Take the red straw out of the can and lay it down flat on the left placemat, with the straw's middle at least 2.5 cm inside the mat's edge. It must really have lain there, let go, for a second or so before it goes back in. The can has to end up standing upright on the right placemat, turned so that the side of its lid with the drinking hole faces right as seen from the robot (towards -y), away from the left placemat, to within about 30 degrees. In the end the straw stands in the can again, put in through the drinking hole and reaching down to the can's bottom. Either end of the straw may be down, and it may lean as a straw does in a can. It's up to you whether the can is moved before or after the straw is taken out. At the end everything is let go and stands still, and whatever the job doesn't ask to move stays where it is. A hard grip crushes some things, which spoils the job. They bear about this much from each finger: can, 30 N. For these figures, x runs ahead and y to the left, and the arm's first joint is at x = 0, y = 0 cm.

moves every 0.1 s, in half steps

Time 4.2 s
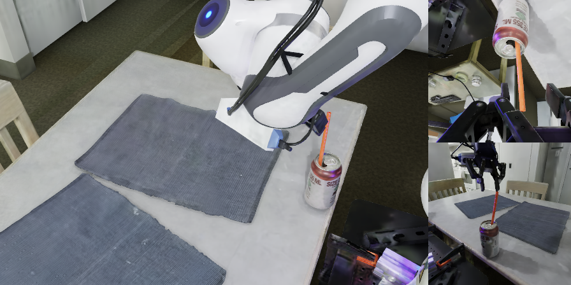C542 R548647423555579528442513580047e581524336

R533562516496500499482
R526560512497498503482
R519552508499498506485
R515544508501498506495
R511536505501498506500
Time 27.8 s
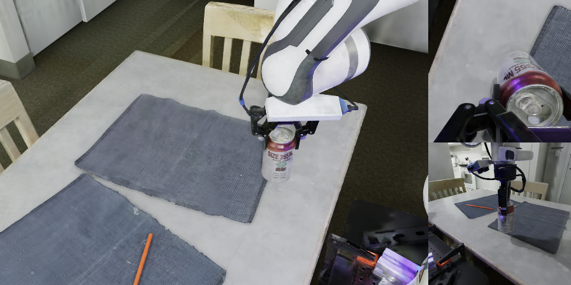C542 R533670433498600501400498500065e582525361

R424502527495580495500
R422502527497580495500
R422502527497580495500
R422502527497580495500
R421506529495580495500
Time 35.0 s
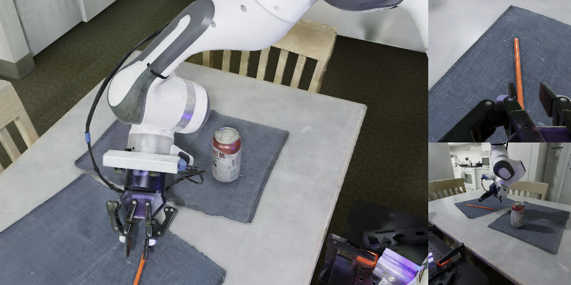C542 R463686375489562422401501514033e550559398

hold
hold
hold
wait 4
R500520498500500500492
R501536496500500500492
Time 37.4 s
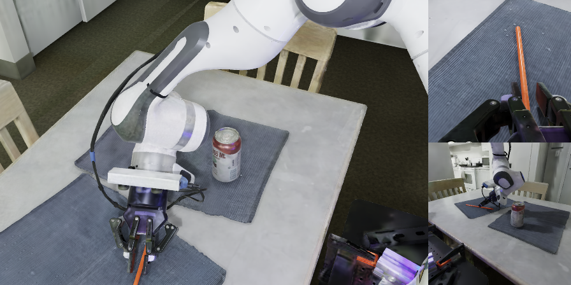C542 R463696373488559420401500515025e547568402

R501518506508498500500
R501514504506498499500
R501508502
hold
hold
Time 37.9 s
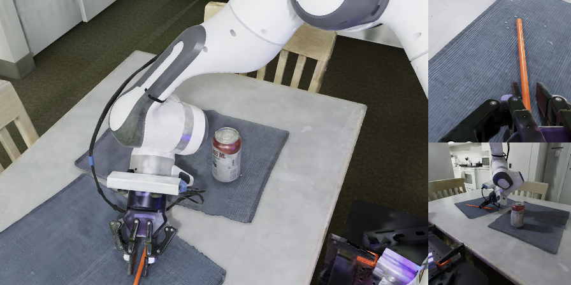C542 R463698374489561422401500514025e546568401

hold
hold
R502500500500502498474
R502500500500502498474
R502500500500502498477
R502500500500502498487
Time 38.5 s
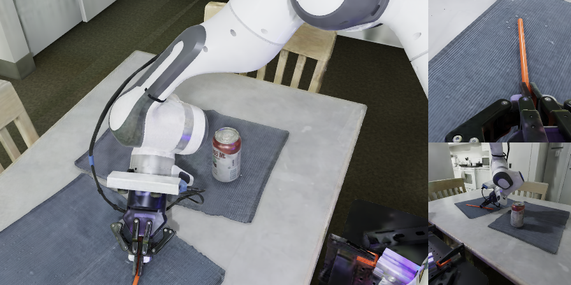C542 R463698374489561422401500514007e546568401

R502500500500502498493
R502500500500502498493
R502500500500502498493
hold
hold
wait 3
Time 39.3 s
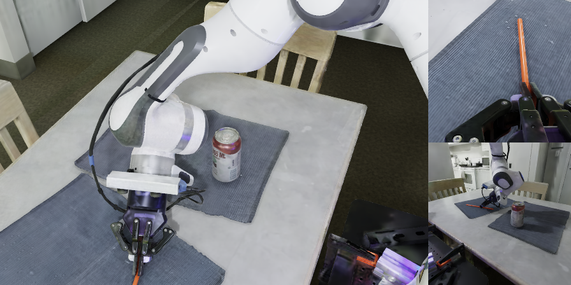C542 R463698374489561422401501515007e546568401

hold
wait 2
R502464500504500499493
R504430501511500498493
R522388528526502494493
R539352552542504489493
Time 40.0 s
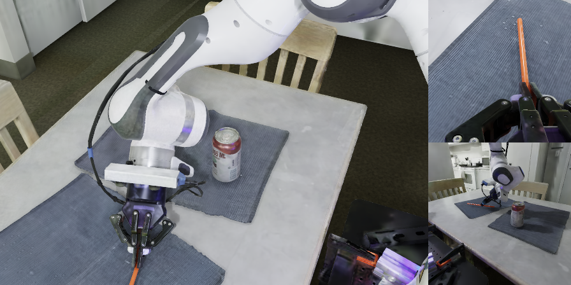C542 R463692377488567426401501517007e548561397

R561338580553504484493
R583336600562506482493
R596344607567506479493
R598354605569506479493
R597360601569508477493
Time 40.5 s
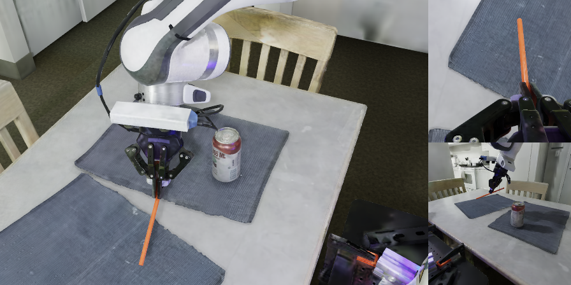C542 R474666399494591458403504523007e561536377

R592362598571508478493
R589368593571508478493
R586372590571508478493
R583382585571510478493
R579390584571510480493
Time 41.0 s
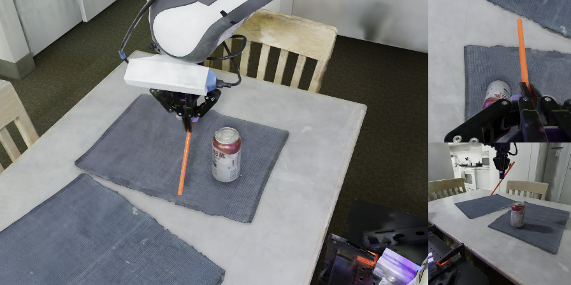C542 R489642421507600504405505531007e575526358

R575408581571510480493
R573422581571508478493
R568454576567508479493
R561478572564508480493
R545498554549506485493
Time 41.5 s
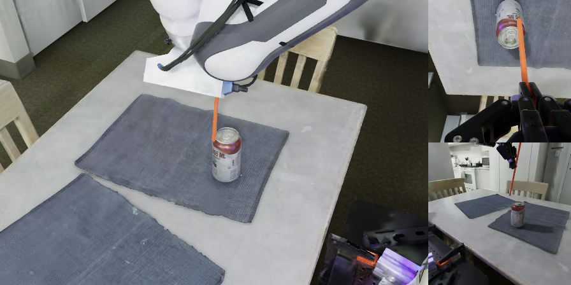C542 R502631437520586546408501539007e581523350

R534508541538504488493
R519506525522502493493
R507502516511502496493
R500498510
R496496509
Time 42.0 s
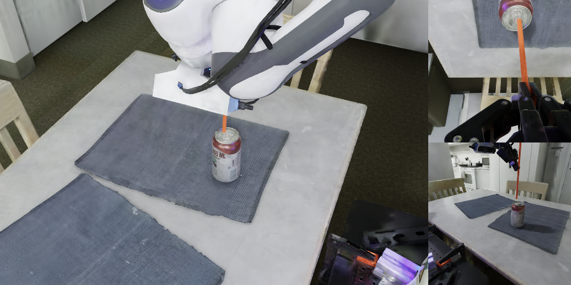C542 R506633440524580556409499540007e581523349

R496496509
R496496509
R496496507
R496498507
R497498505
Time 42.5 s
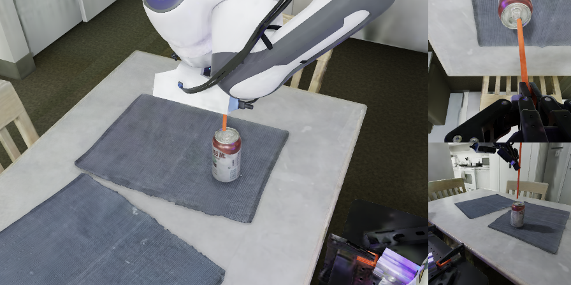C542 R506632441524579557408499540007e580524349

R497500503
hold
hold
hold
R504498499
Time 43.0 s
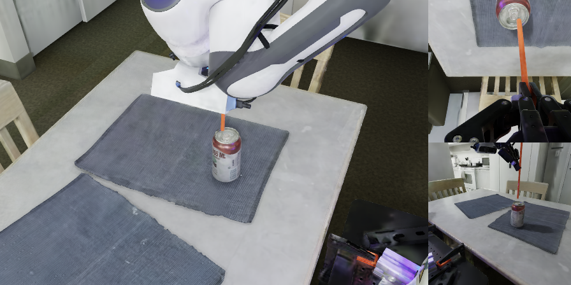C542 R505632441524579556408499540007e580524350

R504498499
R502498499
hold
hold
hold
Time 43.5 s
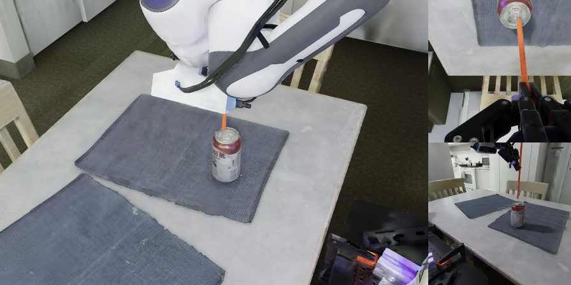C542 R505632441524579556409500540007e580524350

R509504512
R517508525
R517508525
R517518525
R511524521
R507524516
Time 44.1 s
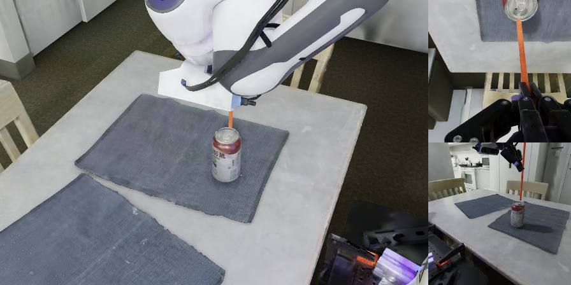C542 R508633444527578557409501541007e579524352

R502526511
R496528507
R495528505499498506493
R495528503499498506493
R495530503499498506493
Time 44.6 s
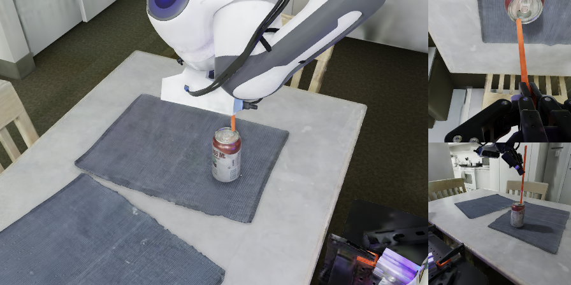C542 R509637445528578556409503540007e578524354

R495530503500500508493
R495526503500500508493
R495520503500500508493
R496516501498500508493
R496512501500500508493
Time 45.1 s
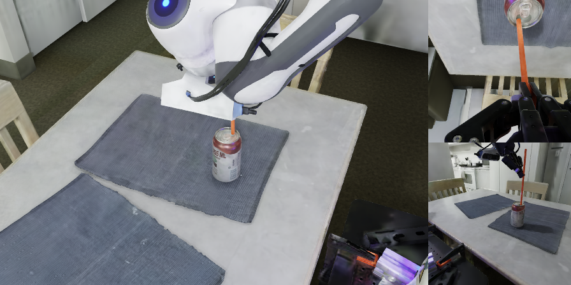C542 R509639445528578556409503540007e577525355

R496510501500500508493
R496510501500500508493
R498508500499500506493
R502508499
R503504497
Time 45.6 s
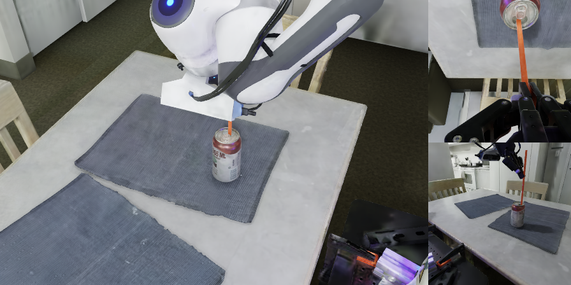C542 R508640446525579556409501540007e577525356

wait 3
R500496500
R500496500
R500496500
R500496500
R500496500
R500496500
R500522500
R500548498
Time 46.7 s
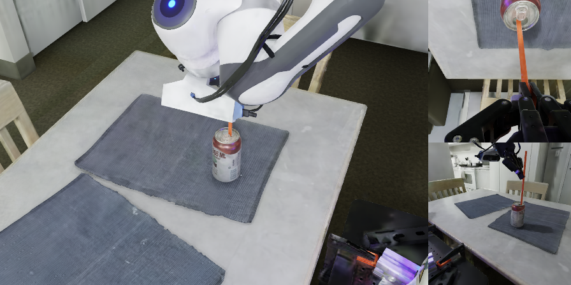C542 R508641446525579557408500540007e577525356

R500578498
R499596498
R496584501
R493576503
R491566504
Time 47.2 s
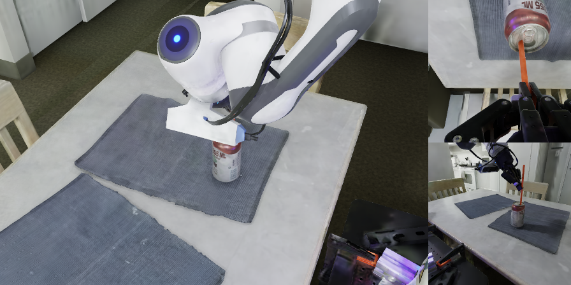C542 R510653445525578557408501540007e573527362

R489558504
R488552505
R486540505
R486534507
R486530507
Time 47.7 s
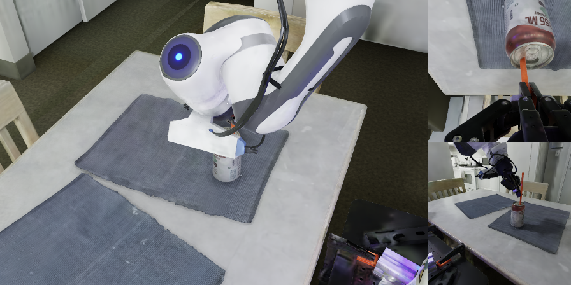C542 R510660445525579557408501540007e570529366

R486530507
R488532507
R488532507
R488530507
R486524507500500502535
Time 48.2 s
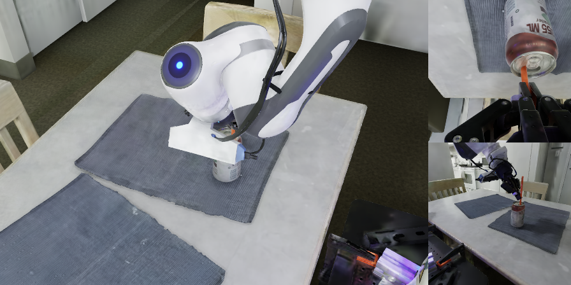C542 R510664445525579557408501540007e569530368

R486518507500500502535
R486514507500500502533
R488512507500500500524
R488512507500500500516
R490510506500500500507
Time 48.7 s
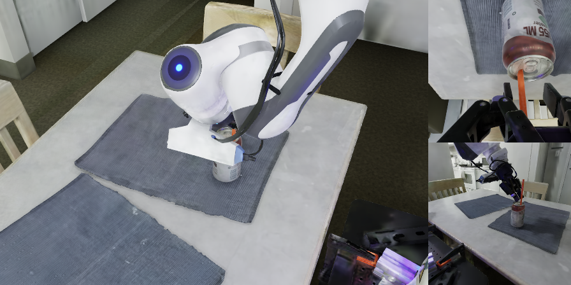C542 R509665445524579557408500540042e568530369

R493508504
R497506503
hold
hold
R502496499
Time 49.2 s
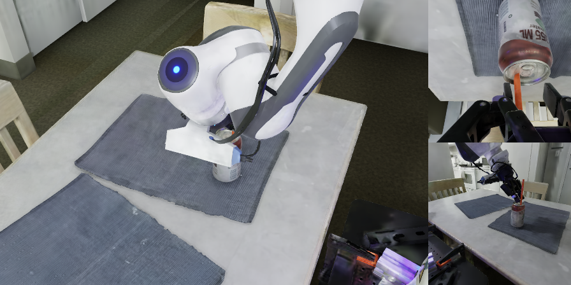C542 R508666446524579557408500540042e567531370

R502496499
R502496499
R502496499
R502496499
R502496499
R502496499
R502496499
R502496499
R502496499
R502496499
R502496499
R502498499
R504498499
R504500499
R504500499
R496486481
R490470465
R478448437
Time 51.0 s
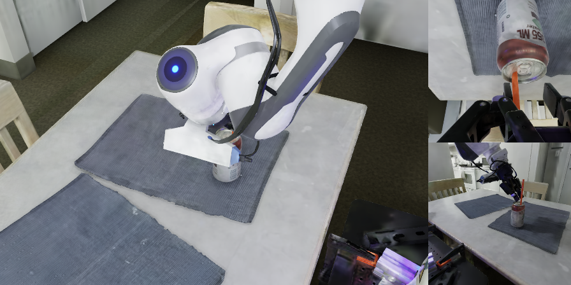C542 R507664444524579557408499540042e567530368

R470432417
R468432408
R472438409
R482454428
R490468446495498495500
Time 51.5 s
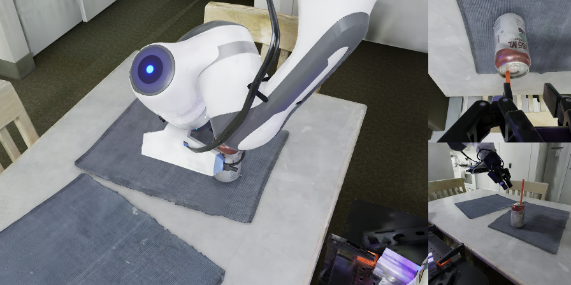C542 R500653429523578558409497540042e571527358

R499484469495500495500
R502494484493500496500
R504500493493500496500
R503502495493498496500
R503502497495498495500
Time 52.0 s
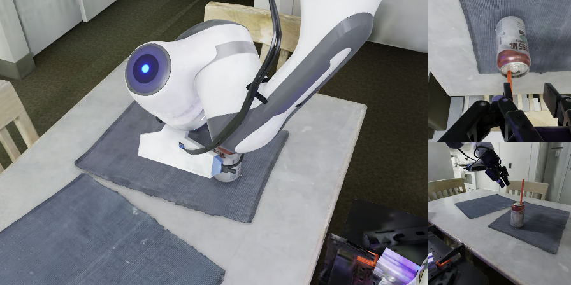C542 R499652427524578558409498541042e572526356

R503502497495498495500
hold
hold
hold
R498498501
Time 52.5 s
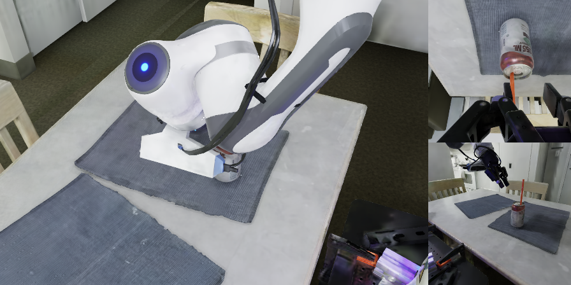C542 R500652426525579556408500540042e572526356

R495498503
R495498503
R495498503
hold
hold
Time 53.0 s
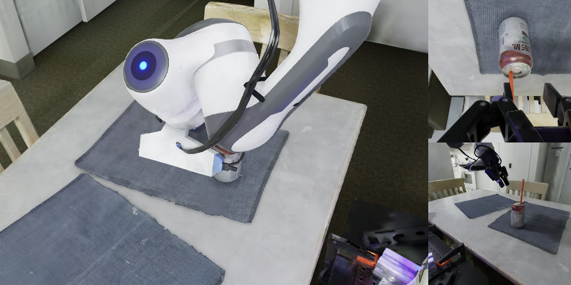C542 R500652426525579557408500540042e572526356

hold
hold
hold
hold
hold
